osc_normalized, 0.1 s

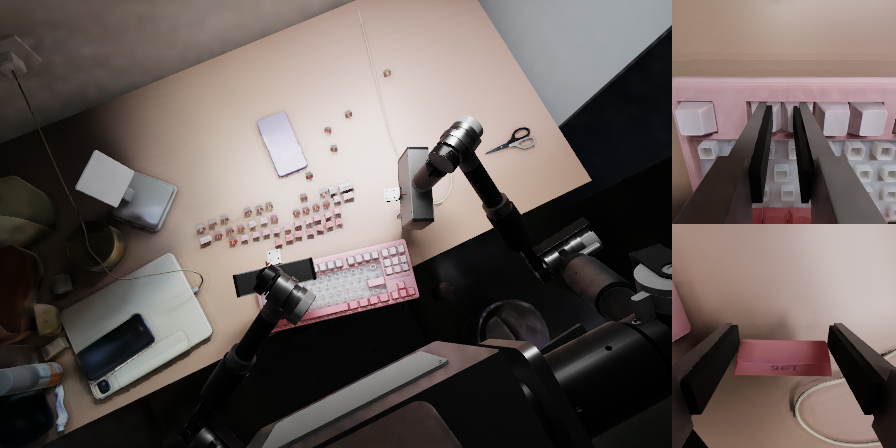R 363 -268 59, 5 9 -99, 92 -39 1, 48. L 331 45 47, 14 -3 -99, -21 -98 0, 10. Camera 178 -16 1042, 20 -10 -97, -42 -91 0

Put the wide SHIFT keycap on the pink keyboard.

[0.057, 0.113, 0.003, 0.090, -0.078, -0.262, -0.02, 0.000, 0.000, 0.000, 0.000, 0.000, 0.000, 0.75]
